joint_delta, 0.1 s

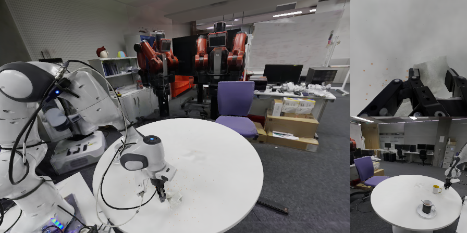R joints -27 20 -7 -140 9 160 -15, 387 -280 54, -1 0 -100, 46 89 0, 38. Camera 127 -690 696, 64 65 -41, 68 -73 -8

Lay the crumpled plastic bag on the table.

R540425482384501547584462
